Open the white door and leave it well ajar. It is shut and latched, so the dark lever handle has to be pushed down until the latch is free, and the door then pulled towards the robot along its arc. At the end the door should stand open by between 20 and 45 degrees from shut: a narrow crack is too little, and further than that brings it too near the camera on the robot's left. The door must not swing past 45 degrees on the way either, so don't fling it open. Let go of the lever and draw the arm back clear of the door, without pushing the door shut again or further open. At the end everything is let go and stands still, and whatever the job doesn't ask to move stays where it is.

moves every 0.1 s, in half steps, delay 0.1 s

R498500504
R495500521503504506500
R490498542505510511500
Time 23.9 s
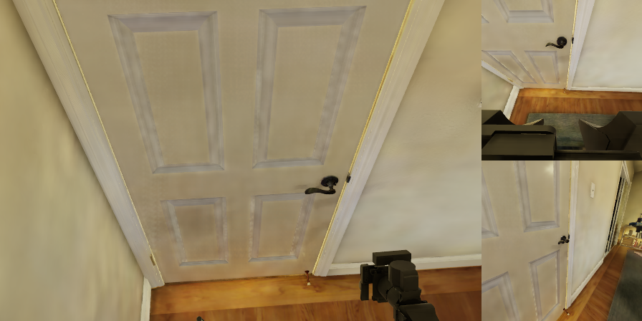C552 R596785362492567574600503509074

R483500573509516519500
R474504601512522527500
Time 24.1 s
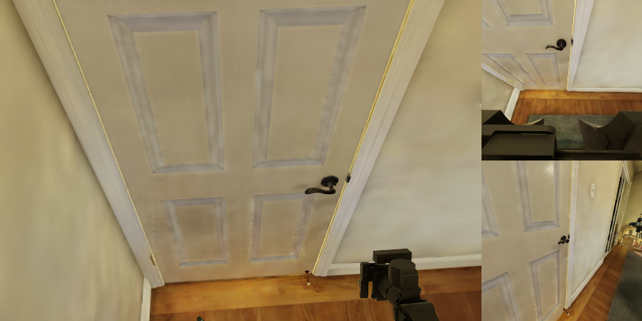C552 R595785366492565575600506506074

R469508622514528536500
R461506640520532545500
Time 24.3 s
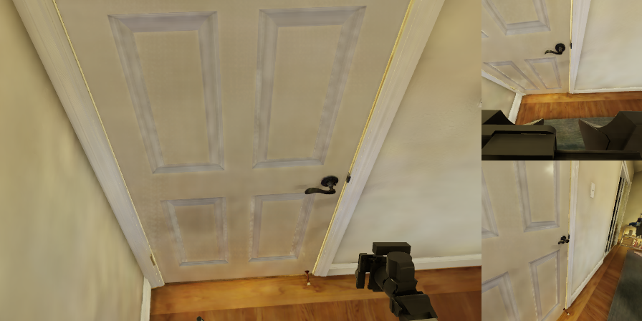C552 R593786374492563577599513500074

R457504656525536550500
R451504667529536558500
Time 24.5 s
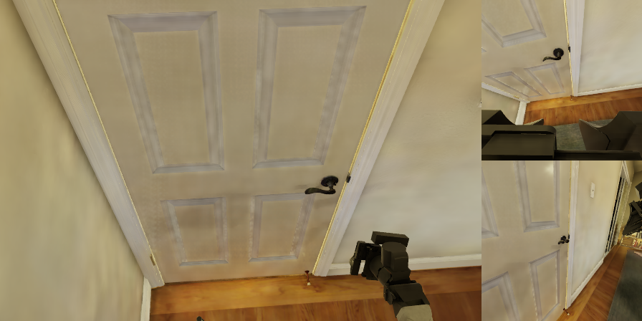C552 R591788385492559580597523493074

R447506675532538563500
R446510677533538568500
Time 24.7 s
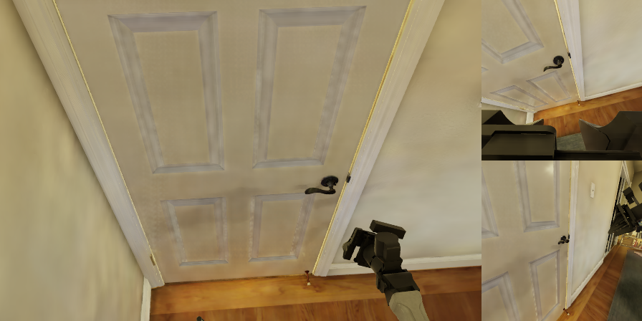C552 R587790398491554584592537486074

R445514672534536572500
R444518665536534576500
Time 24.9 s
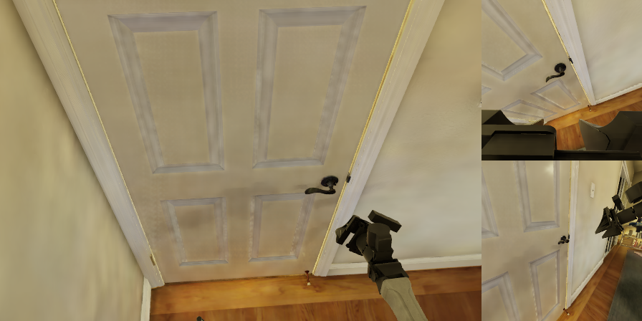C552 R583793411492547588584551481074

R447522654536532579500
R450524640535528582500
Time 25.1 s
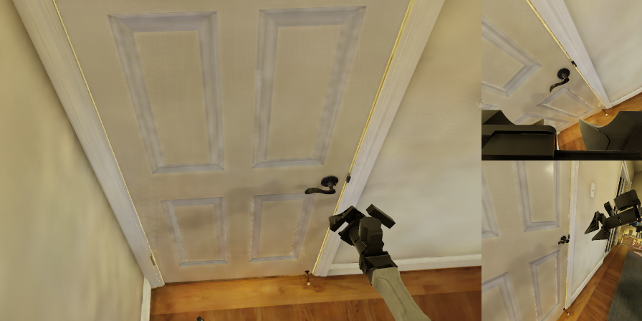C552 R580797423492539592572566478074

R453526623535526582500
R458526605536522579500
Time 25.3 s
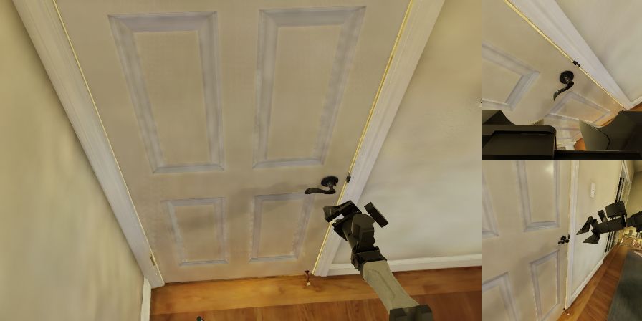C552 R576802433492531595556580479074

R463526589533518576500
R468526571532514572500
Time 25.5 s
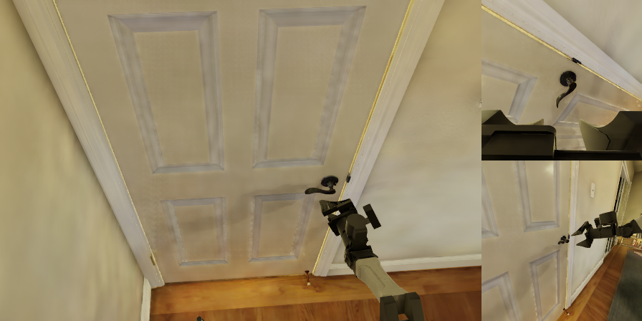C552 R574806440492523597540590482074

R474526554529510566500
R480524540525508559500
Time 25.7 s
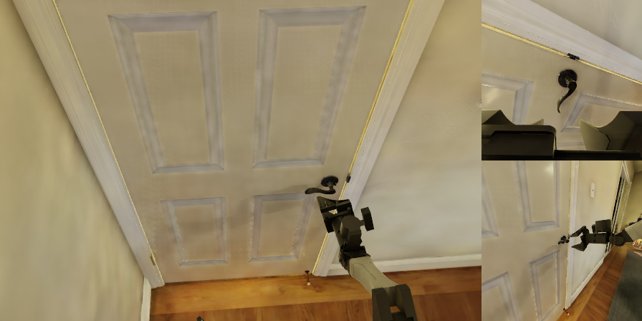C552 R572809445492516598525596487074

R483522529521506552500
R487518518517504542500
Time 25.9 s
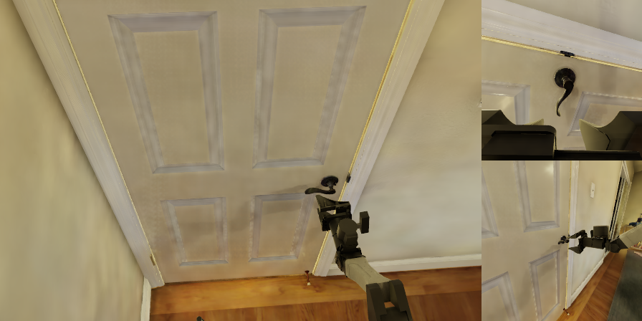C552 R571811447493510599513599491074

R490512510513502529500
R491510505508502517500
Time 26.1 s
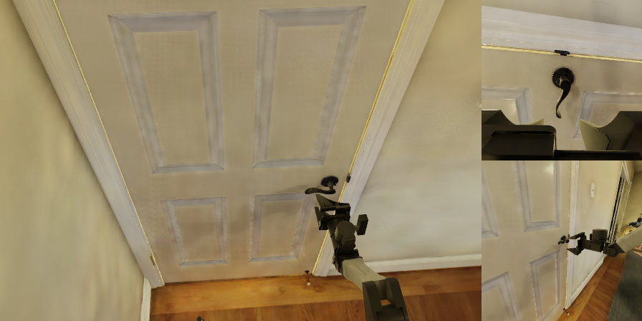C552 R570812448493506600505600495074

R493510504504502510500
R494516503501502507500
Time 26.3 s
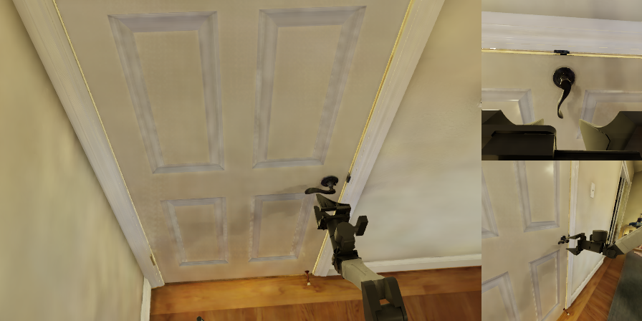C552 R570810449493503600502600497074

R494526503
R494532500
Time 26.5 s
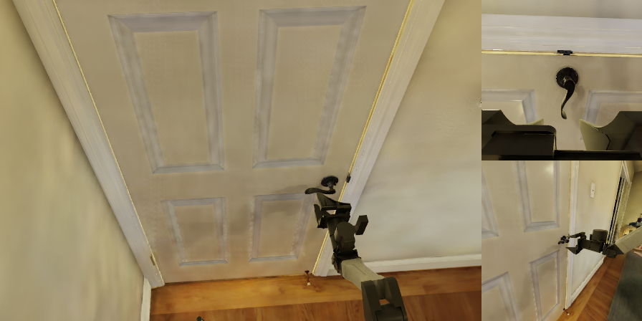C552 R570809449493501600501600499074

R494532500
R497526500
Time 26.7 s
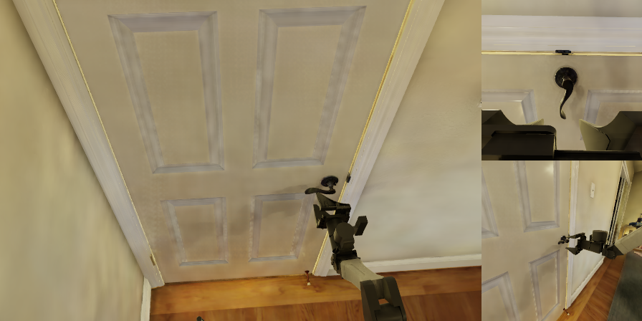C552 R569811449494502600500600498074

R500514500
hold
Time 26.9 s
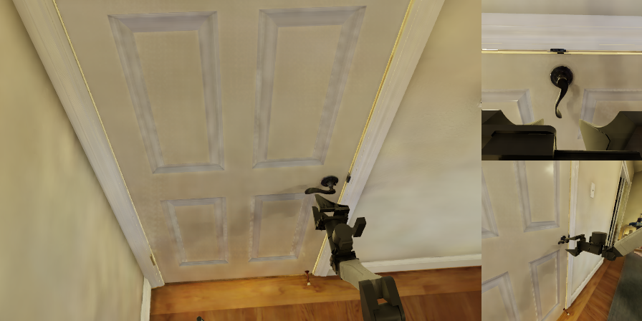C552 R569813449494503600500600497074

hold
hold
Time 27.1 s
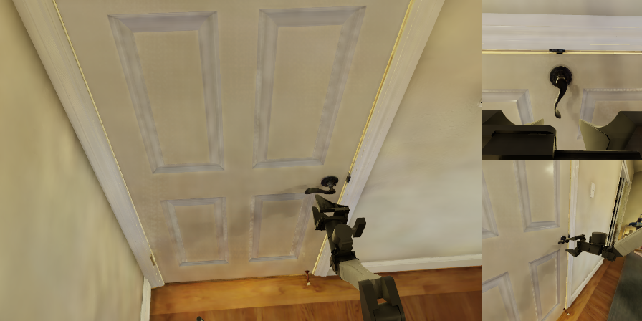C552 R569813449494503600500600497074

R501498507
R502498514
R501502527
R502508534499498499500
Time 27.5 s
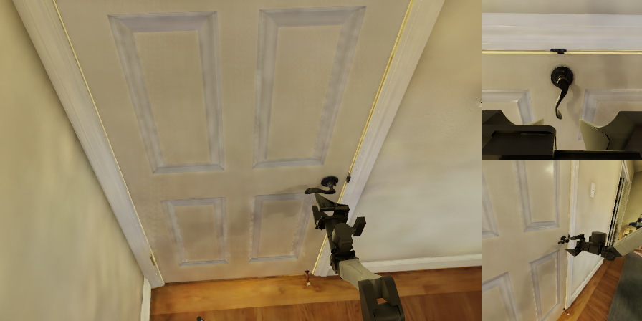C552 R569811451494501600499600499074

R502516540494498497500
R502520540492498497500
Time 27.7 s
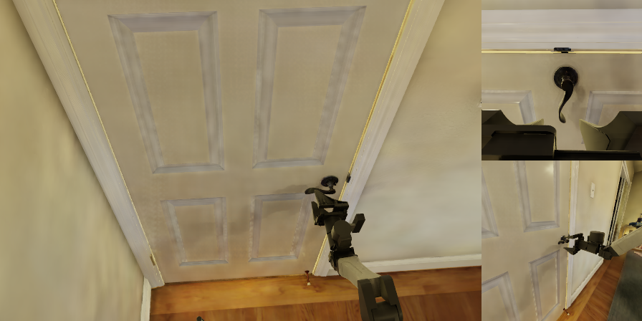C552 R568810454494499600499600501074

R500518538490498498500
R499514537490498498500
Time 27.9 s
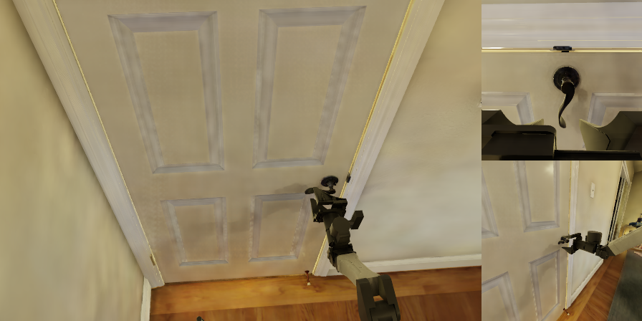C552 R568810457494499600499600501074

R502510531489498497494
R502510526489498497494
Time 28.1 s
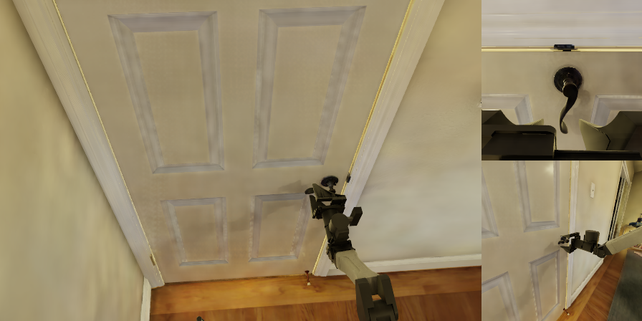C552 R567809460494498600499600502070

R504516516489498497460
R505522509489498497460
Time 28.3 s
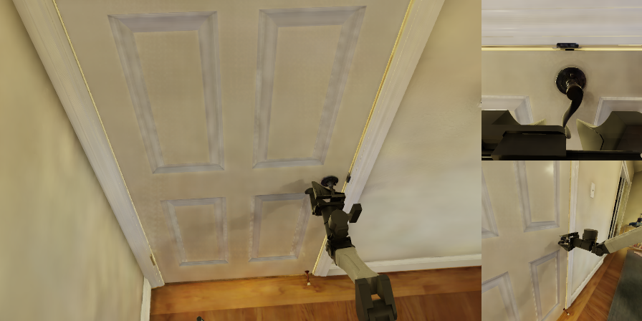C552 R567807462494499600499600501056

R506528503489498497460
R506528503490498498466
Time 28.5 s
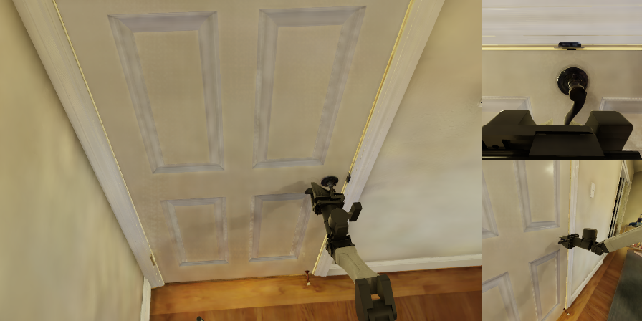C552 R567810462494502600500600498013

R506510503496498498488
R507502502499498499492
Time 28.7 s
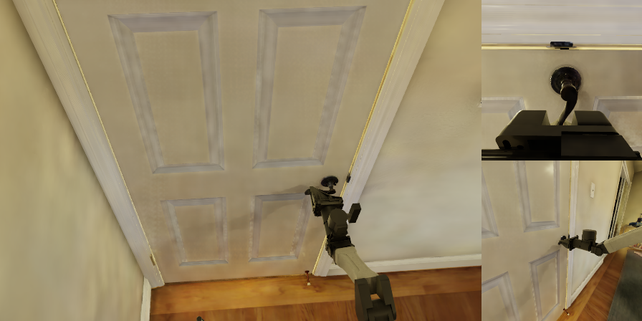C552 R567810462493502600499600498009

R507504502499498499492
R507504502499498499492
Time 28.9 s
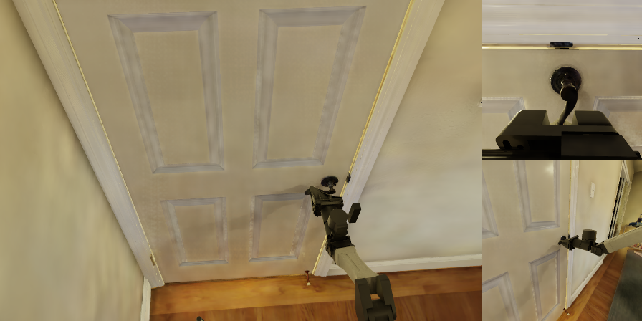C552 R567810462493502600499600498009

R504508502499498484492
R504512502500500467492
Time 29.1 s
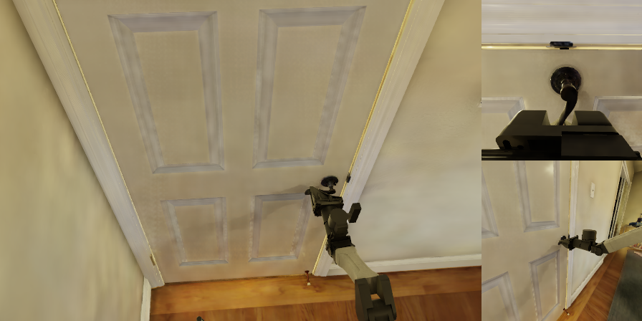C552 R567810462492503600500600497009

R504520502501500455492
R504524502505502446492
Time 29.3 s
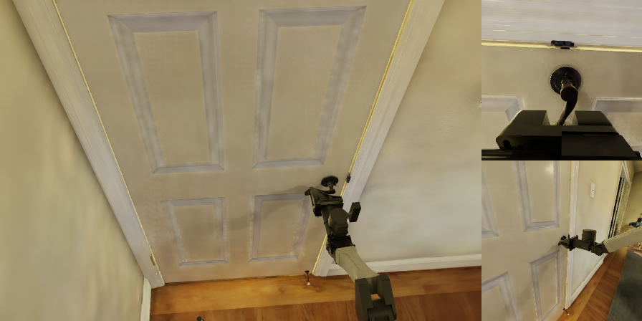C552 R566812462492504600508600496009

R507524502506502442492
R507526502506502439492
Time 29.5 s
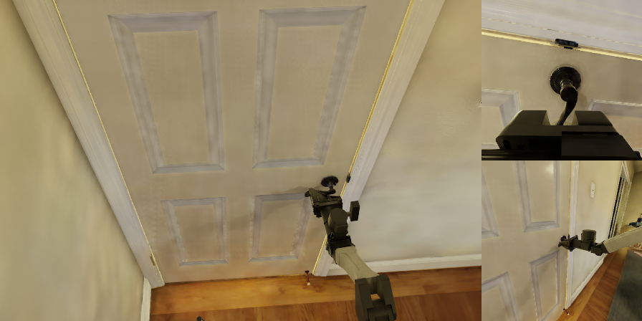C552 R566814462492505600519598497009

R510526502508502438492
R511524503509502437492
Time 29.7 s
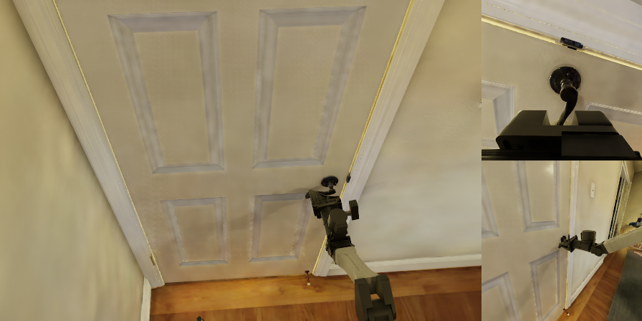C552 R567817461491505599531595497009

R513522502509502439492
R513518502510502444492
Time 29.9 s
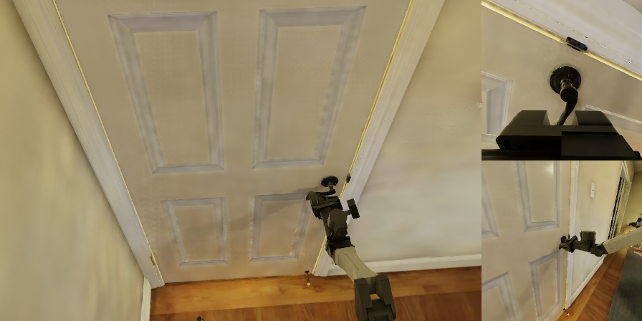C552 R567819461491506599543590498009

R513514502510502449492
R513512502510502452492
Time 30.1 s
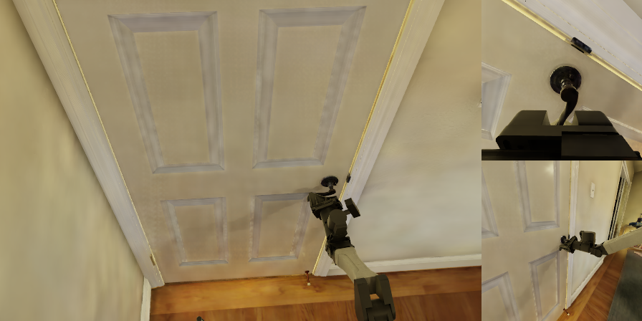C552 R568821462492506599552586499009

R513510502509502454492
R516510502509502454492
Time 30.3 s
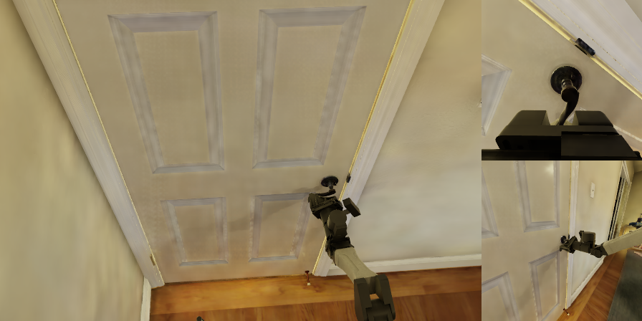C552 R568822462491506599558581500010

R513508502507502461491
R510504502507502469491
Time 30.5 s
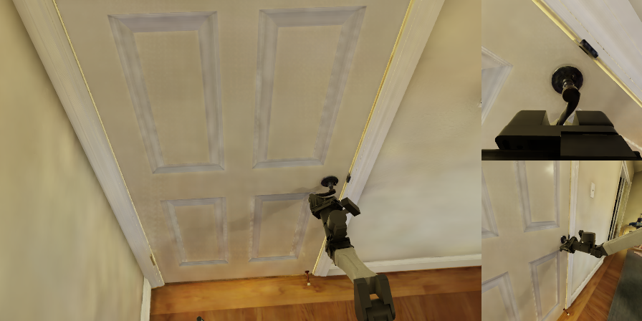C552 R569823462491505599564577501010

R510500502506502478491
R510498502505502482491
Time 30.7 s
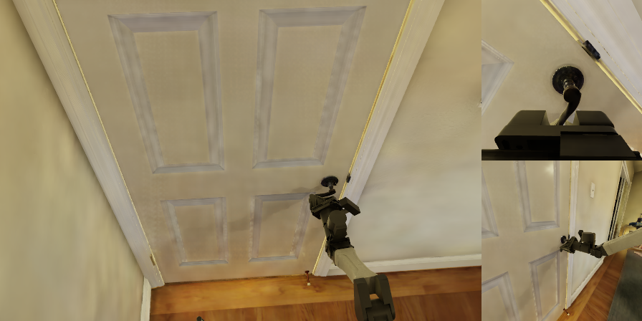C552 R569823462491505599566575502010

R507498502506502483491
R507498502506502486491
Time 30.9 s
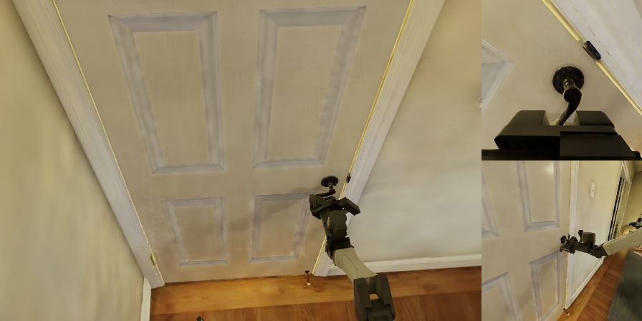C552 R569823462491505599567574502011

R507498502505502487491
R506496500505502490490
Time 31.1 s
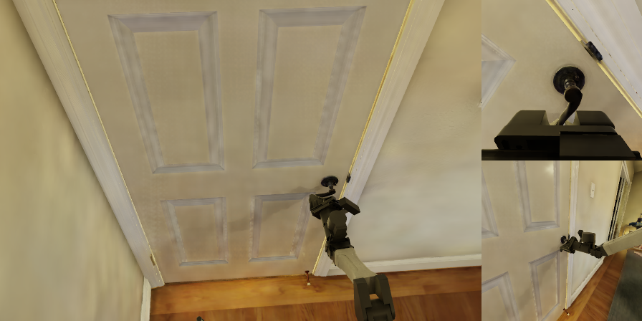C552 R569823462491505599570572503011

R506496500503502494490
R504494502
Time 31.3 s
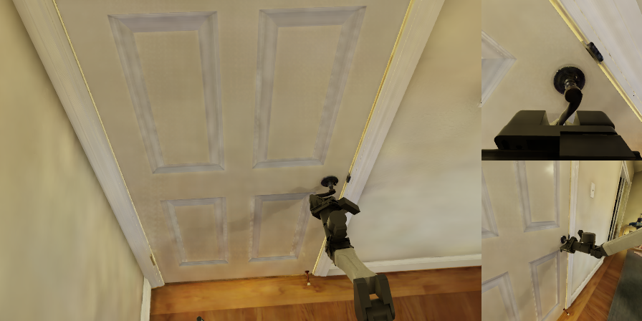C552 R569824462491505599571570503011

R503494500
R503492500
